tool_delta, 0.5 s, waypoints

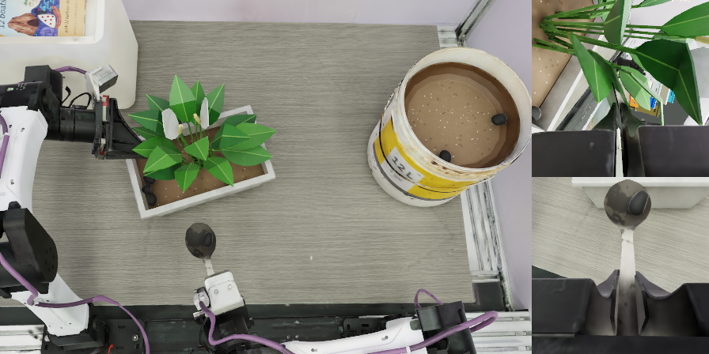R -52 861 77, -32 42 85, 94 2 34, 15. L -186 826 322, 93 37 9, 37 -93 -4, 0. Camera 1054, 4 95 31, 100 -4 0

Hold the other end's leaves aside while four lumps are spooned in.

R514443541498492496485 L500500500500500500500
